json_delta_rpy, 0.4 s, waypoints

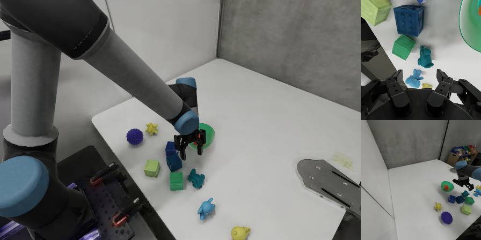R 458 -85 133, -33 -45 -83, 95 -18 -27, 71. Camera 162 -397 728, 45 57 -68, 75 -65 -5

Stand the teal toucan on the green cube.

{"arm": {"position": {"x": 0.8, "y": -16.0, "z": -48.6}, "rotation": {"roll": 0.9, "pitch": 4.0, "yaw": 11.2}}}
